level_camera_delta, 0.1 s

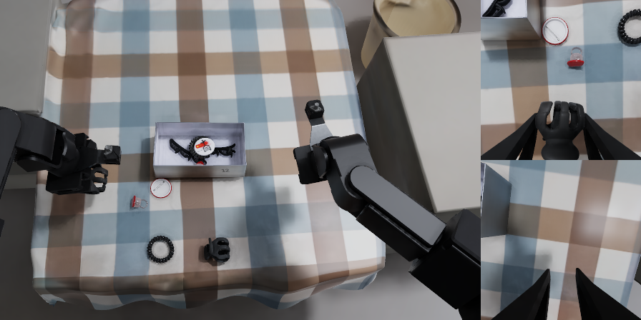R 195 809 342, -8 95 30, 97 0 25, 28. L -216 837 312, 34 94 1, 2 0 -100, 47. Camera 916, 7 92 39, 100 -7 0

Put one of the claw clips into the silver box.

R500500500500500500501 L509494503499492500456
